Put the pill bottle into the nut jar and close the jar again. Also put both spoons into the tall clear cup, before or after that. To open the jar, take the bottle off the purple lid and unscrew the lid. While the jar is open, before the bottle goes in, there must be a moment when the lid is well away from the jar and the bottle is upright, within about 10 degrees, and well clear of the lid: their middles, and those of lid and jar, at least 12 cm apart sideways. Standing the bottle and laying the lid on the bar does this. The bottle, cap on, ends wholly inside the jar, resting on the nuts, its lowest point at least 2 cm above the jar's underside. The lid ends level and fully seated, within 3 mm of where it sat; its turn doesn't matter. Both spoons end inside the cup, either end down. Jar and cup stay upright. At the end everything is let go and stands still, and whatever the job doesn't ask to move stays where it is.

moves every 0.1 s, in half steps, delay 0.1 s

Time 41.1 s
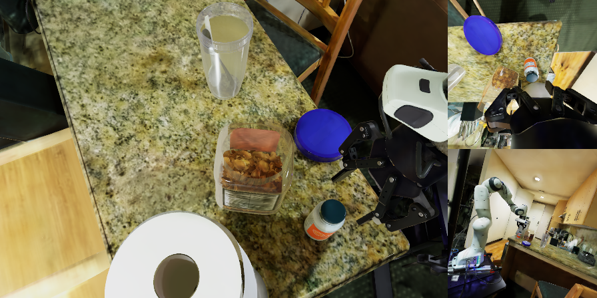C563 R545625289465593485540500408064e680533295

R483544495
R484540493
R487532496
R494514497501500499460
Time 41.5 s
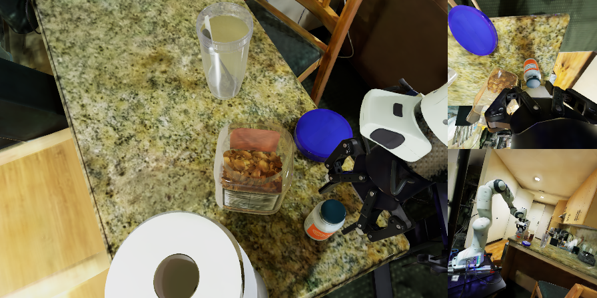C563 R542633287465592485540500408064e675532298

R497504500501500499460
R499498499500500500460
R500500500500500500460
R500500500500500500460
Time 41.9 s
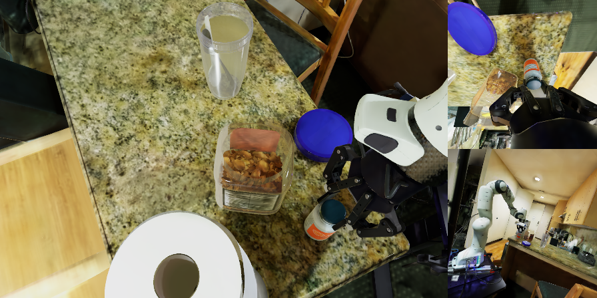C563 R542633287465593485540500408040e673532299

R500500500500500500462
R500500500500500500462
R500488500500500500462
R500478500
R496442501
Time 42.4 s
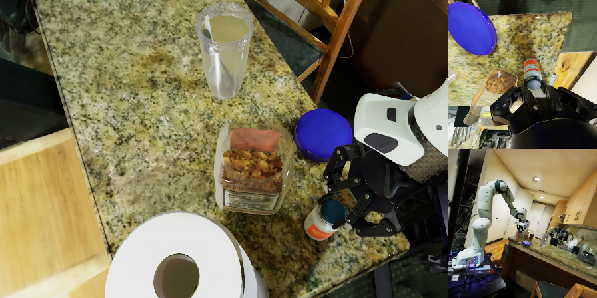C563 R542632287465593485540500408039e675532299

R492416506
R485384510
R482372513
R479372516
